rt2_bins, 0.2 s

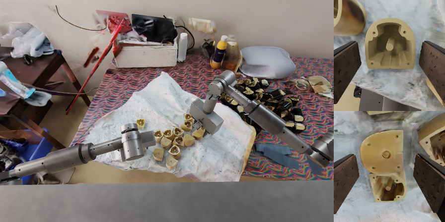R 473 -180 59, 0 0 -100, 80 59 0, 58. L 387 117 50, 21 4 -98, 21 -98 0, 59. Base. Camera 87 -3 758, 59 -1 -81, -2 -100 0

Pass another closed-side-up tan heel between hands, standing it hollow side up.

0 127 128 116 128 128 128 68 123 128 142 129 128 127 57 128 128 128
